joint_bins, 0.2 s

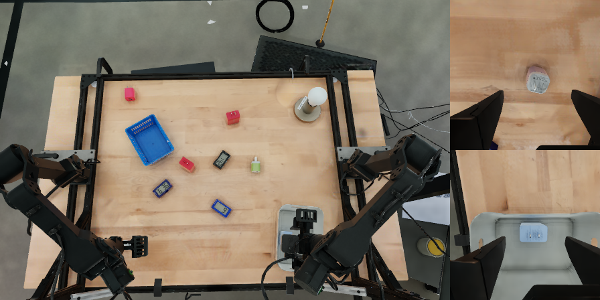R joints 50 97 73 -58 12 55, -225 -218 125, 6 24 -97, 99 -10 3, 62. L joints -51 99 64 -56 0 35, -232 285 76, 1 2 -100, -6 100 2, 70. Camera -185 -17 996, 26 -1 -97, -2 -100 1

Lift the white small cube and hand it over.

125 129 129 129 128 125 197 127 130 120 138 128 150 173
